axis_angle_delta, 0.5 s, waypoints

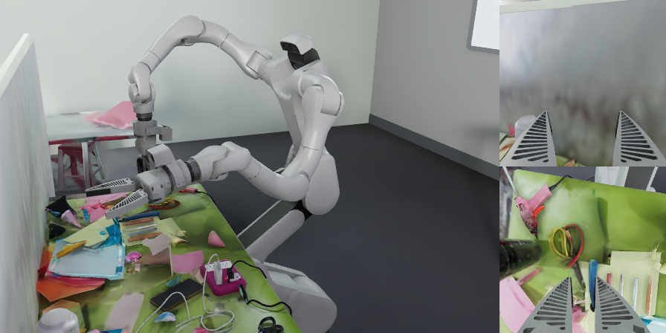R 348 -191 135, -1 0 -100, -6 100 0, 40. L 609 391 329, 98 19 -11, 20 -98 8, 119. Base. Camera 741 1530 821, -40 -85 -34, -91 42 0

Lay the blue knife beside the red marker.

right position: -0.1 -0.5 0.8; rotation: -0.10 -0.87 -0.48 0.5; gripper: 4.1
left position: 0.0 0.0 0.0; rotation: 0.00 -1.00 0.00 0.1
base: 0.0 0.0 0.0
